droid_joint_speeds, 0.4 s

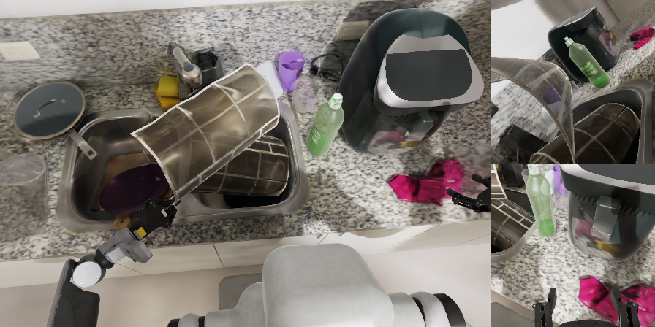R joints -63 46 104 -122 47 59 70, 266 -429 432, 76 30 -58, 38 -92 2, 70. L joints 72 56 -54 -118 -33 -36 -37, 330 279 323, 65 -75 -14, -64 -43 -63, 3. Camera 37 116 1123, 44 -4 -90, -9 -100 0

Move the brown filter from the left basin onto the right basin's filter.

[0.00, 0.00, 0.00, 0.00, 0.00, 0.00, 0.00, 0.00, -0.02, 0.57, -0.06, 0.39, -0.97, 0.65, -0.80, 1.00]
